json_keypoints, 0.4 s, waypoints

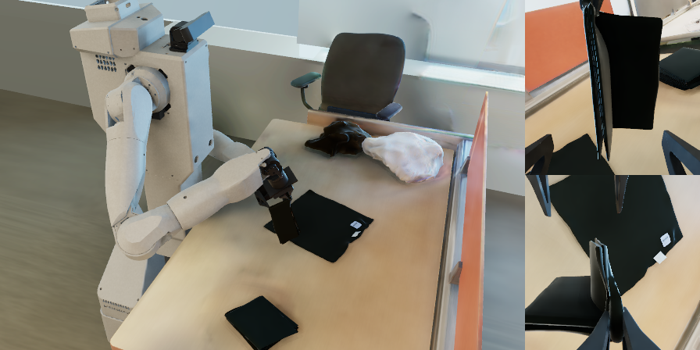R 486 -111 261, 18 47 -86, 72 53 44, 9. L 431 -24 161, 65 -76 -1, -72 -61 -32, 84. Camera 862 -1466 1298, -27 78 -56, 95 32 0
{"right": {"points": [463.6, -167.7, 364.6, 475.3, -119.0, 254.6, 496.2, -103.4, 267.5]}, "left": {"points": [352.9, 66.9, 162.9, 393.3, -56.2, 144.6, 468.5, 7.7, 178.2]}}

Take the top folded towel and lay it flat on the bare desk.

{"right": {"points": [463.3, -167.1, 364.0, 478.1, -115.7, 256.1, 492.5, -105.0, 265.0]}, "left": {"points": [381.4, 50.2, 168.4, 421.6, -71.7, 150.8, 492.5, -14.1, 185.4]}}
